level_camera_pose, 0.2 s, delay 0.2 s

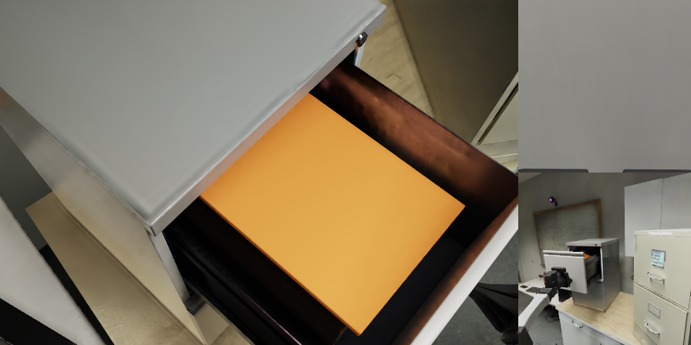R 276 736 204, -80 -4 59, 59 1 80, 0. Camera 1171, -1 89 46, 100 1 0
R569684301420496559559501580000

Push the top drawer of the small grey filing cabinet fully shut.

R569687301419500559559500581000
